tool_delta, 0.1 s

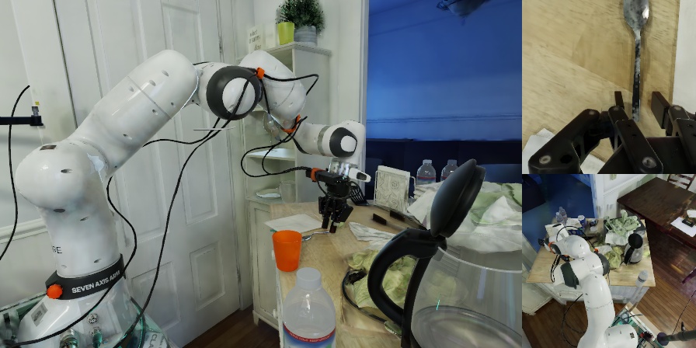R 209 364 859, -26 96 -14, -46 1 89, 36. Camera 384, -1 20 98, 100 4 0

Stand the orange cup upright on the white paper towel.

R528496465500501500500
